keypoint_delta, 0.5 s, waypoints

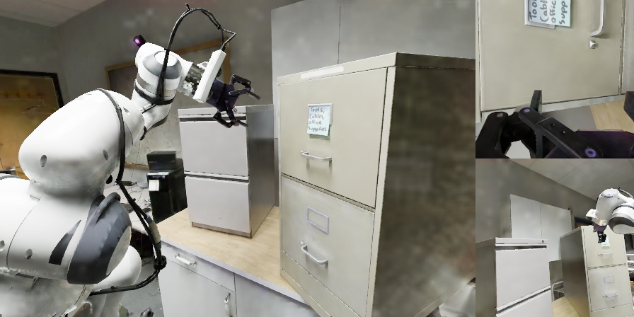R 47 27 715, 86 49 14, -45 86 -23, 88. Camera 690, -1 23 97, 100 5 0

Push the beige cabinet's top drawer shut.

done
